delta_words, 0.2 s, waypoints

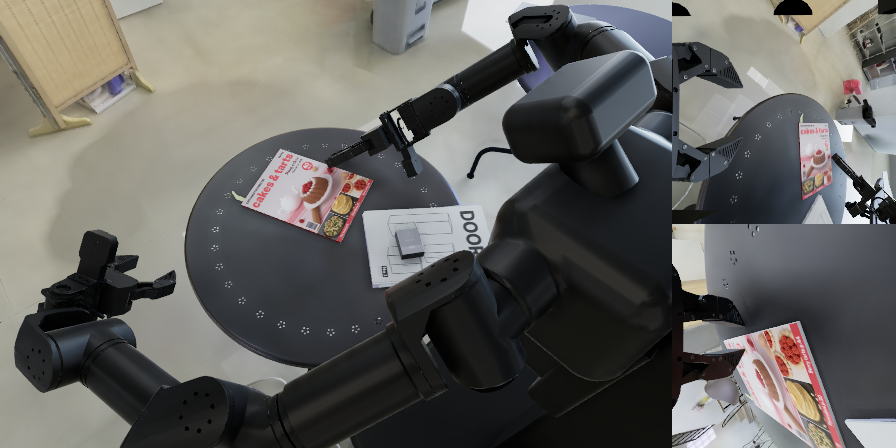R -8 955 870, -76 64 10, -44 -40 -80, 36. L -367 842 474, 16 71 69, 93 13 -35, 76. Camera 981, 0 82 57, 100 0 0

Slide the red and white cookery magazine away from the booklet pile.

R left 5 near 10 tipaway 0 close 1 L right 0 tipaway 0 close 1
